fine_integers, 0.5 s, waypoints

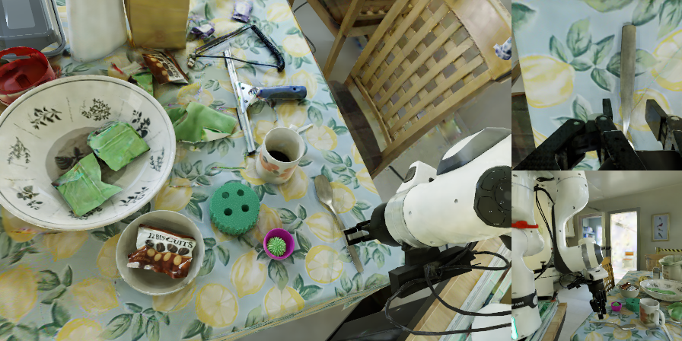R 325 49 52, 21 -9 -97, 42 91 1, 34. Camera 379 432 720, 22 -43 -88, -69 -70 17
32522,4940,5245,6311,28507,-601,3402

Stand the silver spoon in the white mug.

33248,4822,2590,6345,28674,-697,3443
